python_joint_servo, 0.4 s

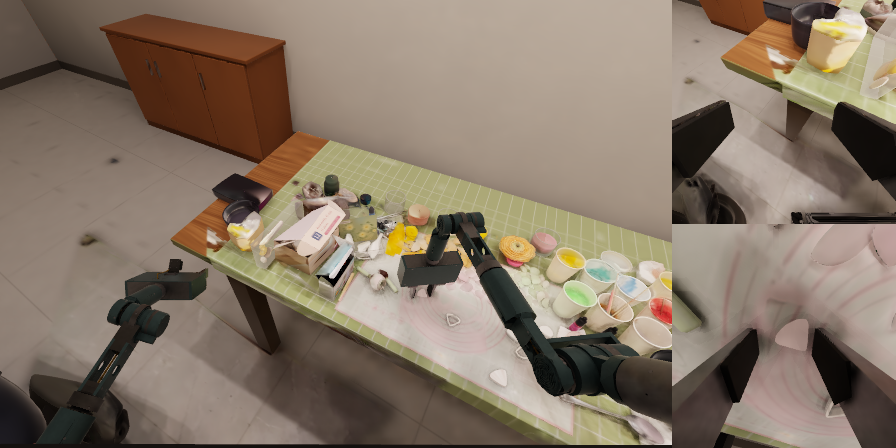R joints -59 94 85 -53 -1 85 0, 597 -244 16, -1 -1 -100, 10 -99 1, 44. L joints -80 -90 103 -103 16 46 -18, 608 404 93, 76 0 -65, 0 -100 -1, 80. Torso joints 196. Base. Camera 105 0 824, 69 0 -73, 0 -100 0
right.servo_j([-1.032, 1.633, 1.485, -0.929, -0.015, 1.478, 0.006])
right.gripper.move(0.044)
left.servo_j([-1.401, -1.563, 1.805, -1.803, 0.279, 0.809, -0.316])
left.gripper.move(0.080)
torso.move(0.196)
base.move(0.000, 0.000, 0.000)

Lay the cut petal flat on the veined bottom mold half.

right.servo_j([-1.028, 1.630, 1.488, -0.910, -0.015, 1.462, -0.006])
right.gripper.move(0.043)
left.gripper.move(0.079)
